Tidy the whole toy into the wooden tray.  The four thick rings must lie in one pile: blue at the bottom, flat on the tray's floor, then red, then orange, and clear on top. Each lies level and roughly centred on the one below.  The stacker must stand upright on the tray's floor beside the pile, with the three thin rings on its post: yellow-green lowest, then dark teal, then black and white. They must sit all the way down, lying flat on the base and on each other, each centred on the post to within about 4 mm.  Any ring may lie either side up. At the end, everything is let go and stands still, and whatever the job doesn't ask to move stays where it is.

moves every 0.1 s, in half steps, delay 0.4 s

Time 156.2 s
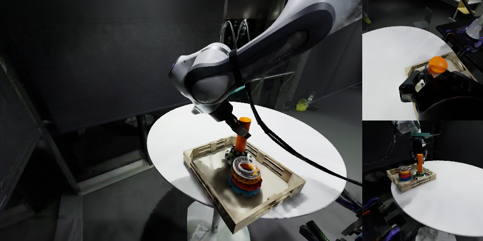C529 R554579361572570501504498400041e596485300

R500500500500500500521
R500500500500500500511
hold
hold
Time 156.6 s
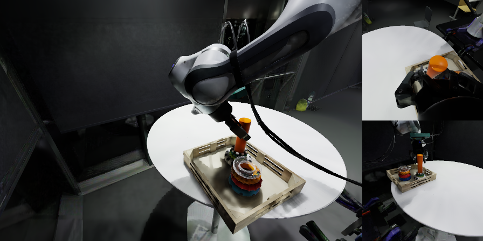C529 R553580361571570502503499400076e596485300

hold
hold
hold
hold
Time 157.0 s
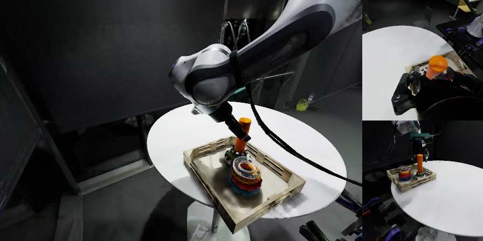C529 R553580361571570502503499400087e596485300

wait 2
R493492499
R484482499
R468460498
R453440498
R444416498
R436406500
R443424501
R453446503493500499500
R471478505492502497500
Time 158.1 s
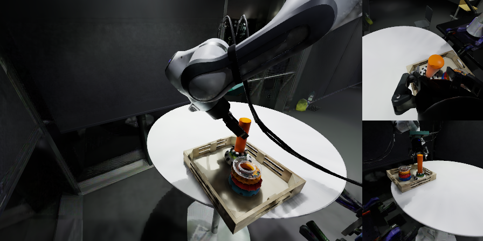C529 R549573361571571504504502400087e595485299

R485496505492502497500
R492506506492502497500
R495506504492500497500
R496502502492500497500
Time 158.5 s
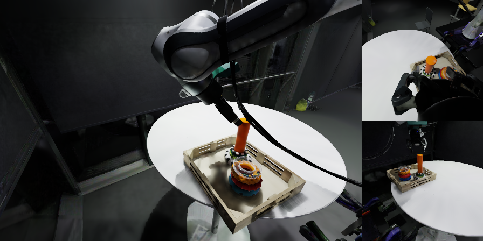C529 R542561360570571505504502400087e592488297

R496498502495500498500
R495498503
R491494504
R492490506
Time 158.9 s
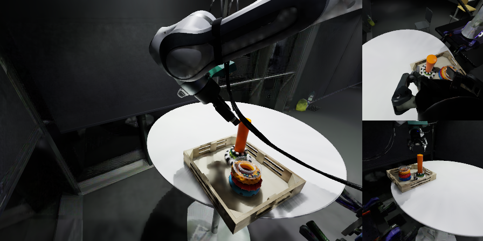C529 R542563361571570503504501400087e590491298

R494488505
R495490503
R498496501
hold
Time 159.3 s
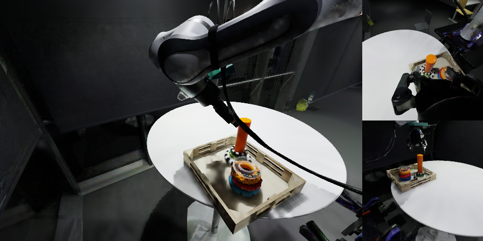C529 R542563360572569502504499400087e589493298

hold
hold
hold
hold
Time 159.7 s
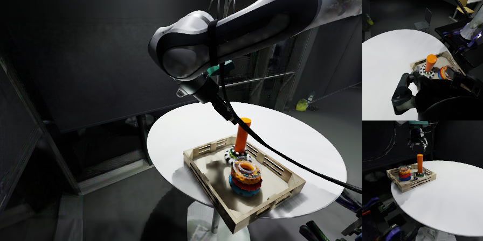C529 R541562361571570502503500400087e589494298

hold
hold
hold
hold
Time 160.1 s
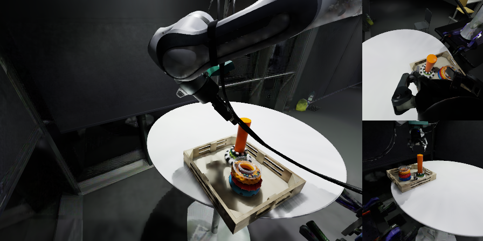C529 R541562361571570502503500400087e589494298

hold
hold
hold
hold
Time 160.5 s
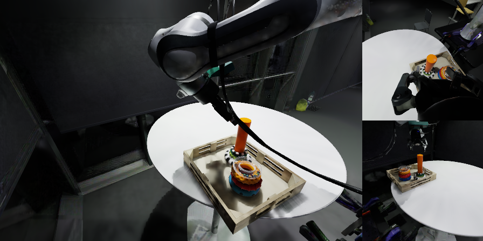C529 R541563361571570502504499400087e589494298

done
